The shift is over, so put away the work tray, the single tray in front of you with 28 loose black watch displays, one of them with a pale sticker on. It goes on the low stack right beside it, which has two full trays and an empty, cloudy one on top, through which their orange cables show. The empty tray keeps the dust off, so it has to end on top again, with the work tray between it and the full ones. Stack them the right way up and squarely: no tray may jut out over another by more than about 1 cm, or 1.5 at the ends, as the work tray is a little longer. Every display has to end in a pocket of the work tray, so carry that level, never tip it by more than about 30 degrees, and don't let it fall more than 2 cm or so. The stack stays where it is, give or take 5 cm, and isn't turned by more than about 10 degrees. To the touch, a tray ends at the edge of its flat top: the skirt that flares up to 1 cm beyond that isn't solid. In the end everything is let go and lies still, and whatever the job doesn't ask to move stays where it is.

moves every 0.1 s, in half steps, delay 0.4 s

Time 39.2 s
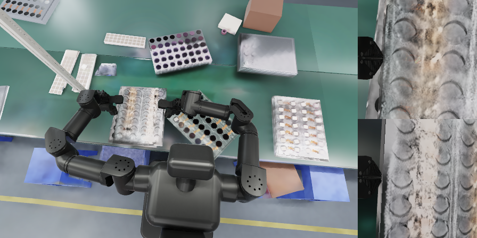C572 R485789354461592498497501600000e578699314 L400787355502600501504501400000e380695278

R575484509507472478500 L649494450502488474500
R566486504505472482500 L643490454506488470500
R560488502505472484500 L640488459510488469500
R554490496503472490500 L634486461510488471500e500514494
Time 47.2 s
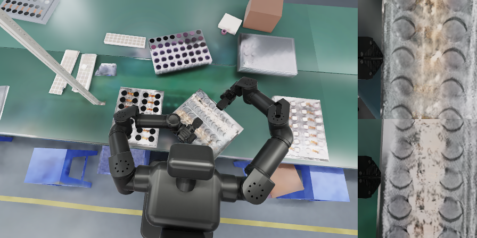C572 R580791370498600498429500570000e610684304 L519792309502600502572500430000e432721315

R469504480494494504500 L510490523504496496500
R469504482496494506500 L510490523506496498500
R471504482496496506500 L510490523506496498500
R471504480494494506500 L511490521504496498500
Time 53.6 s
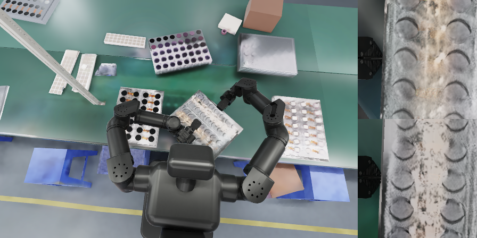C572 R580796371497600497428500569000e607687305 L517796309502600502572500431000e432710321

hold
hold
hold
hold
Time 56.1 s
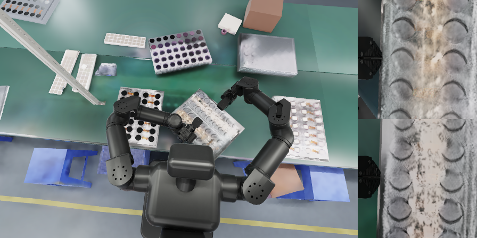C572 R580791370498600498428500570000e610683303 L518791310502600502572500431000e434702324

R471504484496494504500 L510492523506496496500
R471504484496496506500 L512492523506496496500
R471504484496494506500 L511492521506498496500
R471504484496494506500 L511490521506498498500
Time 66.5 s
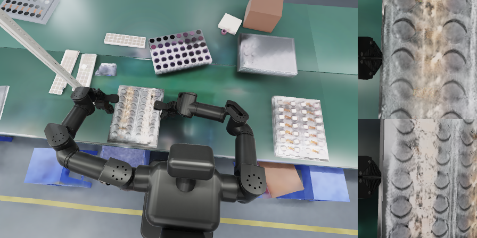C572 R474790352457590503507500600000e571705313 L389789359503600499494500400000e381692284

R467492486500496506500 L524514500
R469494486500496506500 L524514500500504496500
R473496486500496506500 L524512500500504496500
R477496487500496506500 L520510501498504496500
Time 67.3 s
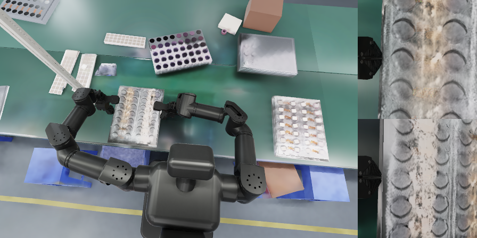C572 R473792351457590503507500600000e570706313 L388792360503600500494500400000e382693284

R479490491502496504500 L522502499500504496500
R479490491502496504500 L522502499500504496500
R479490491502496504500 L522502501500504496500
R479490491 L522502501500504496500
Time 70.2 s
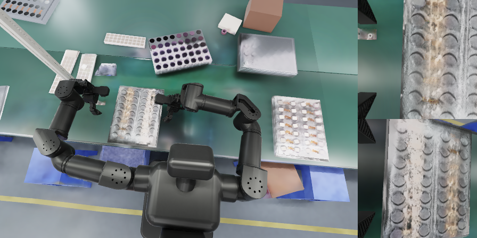C572 R478765350456590502506500600109e578694315 L383765360503600499493499400108e379687279

hold
hold
hold
hold
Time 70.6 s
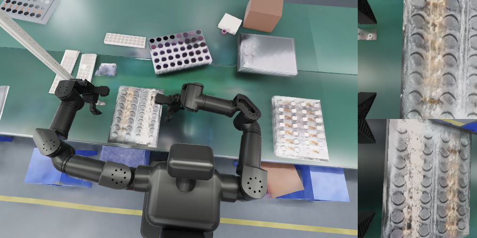C572 R478765350456590502506500600109e578694315 L383765360504600499493500400108e379687279

hold
hold
hold
hold
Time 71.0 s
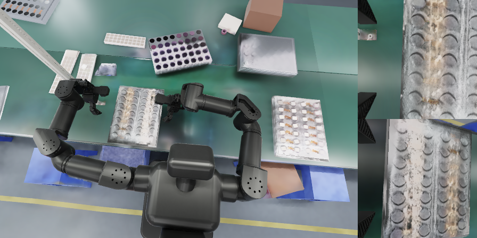C572 R478765350456590502506500600109e578694315 L383765360504600499493500400108e379687279

hold
hold
hold
hold
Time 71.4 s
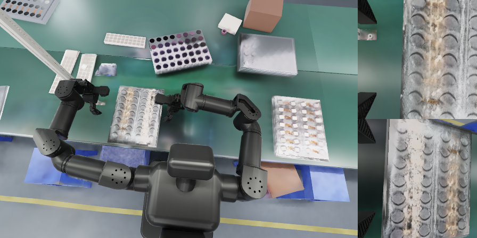C572 R478765350456590503506500600109e578694315 L383765360504600499493500400108e379687279

done
